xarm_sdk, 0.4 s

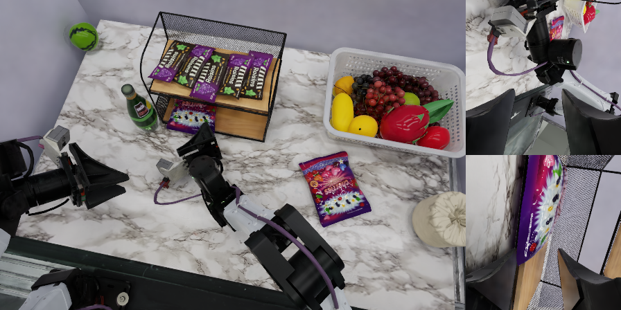R 438 111 37, 79 52 -30, 25 18 95, 47. L 241 237 179, 58 -67 -47, 31 -35 88, 56. Camera 134 -29 779, 32 7 -94, 18 -98 -1
right.set_servo_cartesian([437.8, 111.2, 37.2, 107.7, 0.6, 123.6])
right.set_gripper_position(463)
left.set_servo_cartesian([241.0, 237.4, 179.0, 118.1, 0.4, 41.3])
left.set_gripper_position(552)

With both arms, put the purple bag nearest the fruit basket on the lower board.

right.set_servo_cartesian([435.7, 111.7, 38.0, 107.7, 0.6, 123.9])
right.set_gripper_position(477)
left.set_servo_cartesian([240.9, 237.4, 178.9, 118.1, 0.3, 41.3])
left.set_gripper_position(548)
